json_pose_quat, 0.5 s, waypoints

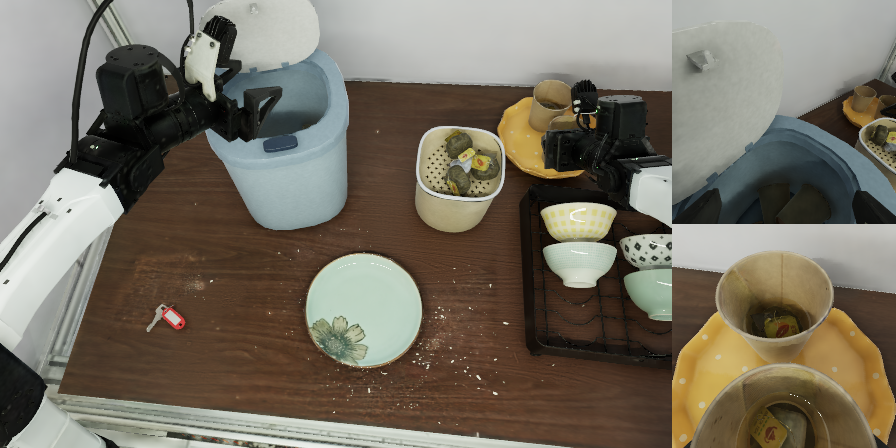R 583 -332 71, 75 9 -65, 12 -99 0, 73. L 501 180 321, 74 -60 -30, -62 -78 0, 80. Camera -2 7 862, 46 8 -89, 4 -100 -7
{"right": {"position": [0.583, -0.332, 0.071], "rotation": [0.025, -0.907, -0.054, -0.417], "gripper": 0.073}, "left": {"position": [0.501, 0.180, 0.321], "rotation": [0.197, 0.761, -0.266, 0.558], "gripper": 0.080}}

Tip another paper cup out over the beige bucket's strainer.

{"right": {"position": [0.558, -0.281, 0.214], "rotation": [0.039, -0.889, -0.075, -0.450], "gripper": 0.070}, "left": {"rotation": [0.197, 0.761, -0.265, 0.559], "gripper": 0.081}}
